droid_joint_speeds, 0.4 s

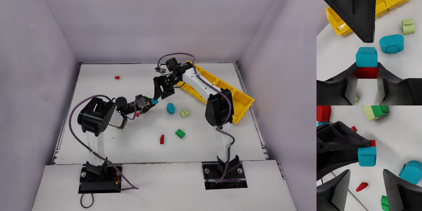R joints 28 128 117 -56 -33 9, 379 11 127, 3 62 -78, 45 -70 -55, 54. L joints -20 116 37 77 48 18, 371 50 85, 38 -92 -3, -89 -36 -29, 31. Camera -159 38 931, 51 -2 -86, -2 -100 1

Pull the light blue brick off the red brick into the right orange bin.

[0.04, 0.04, -0.03, 0.10, 0.01, 0.04, 0.43, 0.00, 0.00, 0.00, 0.00, 0.00, 0.00, 1.00]
